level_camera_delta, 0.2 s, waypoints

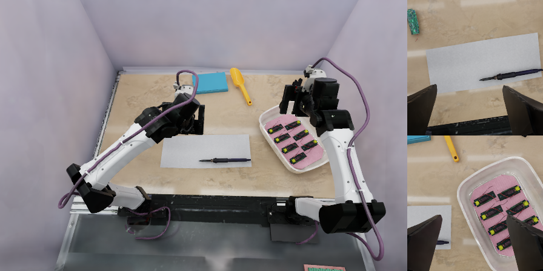R 320 682 493, -4 59 81, 100 7 -1, 88. L -74 697 423, 14 72 68, 99 -6 -14, 88. Camera 977, -2 88 48, 100 2 0

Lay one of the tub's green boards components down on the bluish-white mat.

R556528465482495495500 L507503478488487509500
